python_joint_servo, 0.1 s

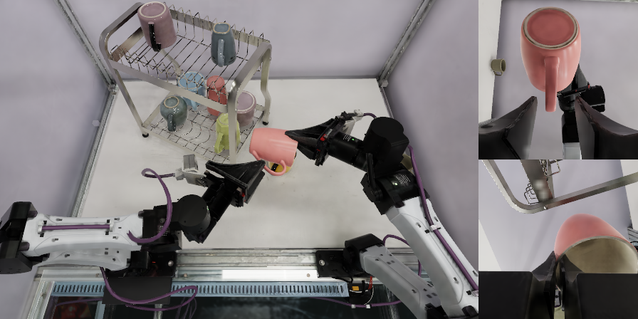R joints 17 47 44 -6 -37 100, 227 -104 342, 59 80 -12, -29 7 -96, 4. L joints -82 60 38 21 -50 -92, 152 -26 317, 84 -54 0, 1 1 100, 44. Camera -126 2 848, 50 2 -87, 0 -100 -2
right.servo_j([0.290, 0.821, 0.764, -0.113, -0.652, 1.750])
right.gripper.move(0.004)
left.servo_j([-1.440, 1.049, 0.655, 0.371, -0.867, -1.602])
left.gripper.move(0.044)

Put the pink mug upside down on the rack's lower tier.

right.servo_j([0.290, 0.821, 0.764, -0.115, -0.652, 1.750])
right.gripper.move(0.000)
left.servo_j([-1.412, 1.114, 0.692, 0.370, -0.833, -1.610])
left.gripper.move(0.045)
